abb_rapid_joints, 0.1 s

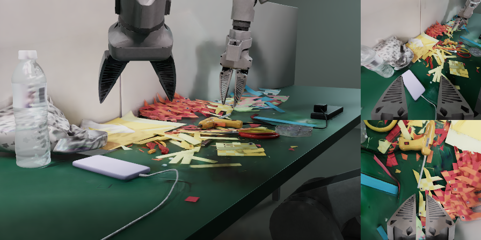R joints 34 -38 -125 -92 22 -29 55, 589 -202 55, 15 -3 -99, 95 30 14, 31. L joints 108 74 -44 -99 -34 36 -65, 464 433 147, 45 -46 -76, -71 -70 0, 119. Camera -28 1022 239, 55 -82 -18, -83 -55 0
T_ROB_R: MoveAbsJ [34.1,-38.3,-125.0,-91.6,21.8,-28.8,54.7], vmax, fine, tool0;
T_ROB_R: g_MoveTo 31.2;
T_ROB_L: MoveAbsJ [108.4,74.1,-44.4,-98.8,-34.3,35.8,-64.7], vmax, fine, tool0;
T_ROB_L: g_MoveTo 118.6;

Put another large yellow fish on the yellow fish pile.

T_ROB_R: MoveAbsJ [33.2,-38.6,-125.3,-90.6,21.3,-27.8,54.2], vmax, fine, tool0;
T_ROB_R: g_MoveTo 32.5;
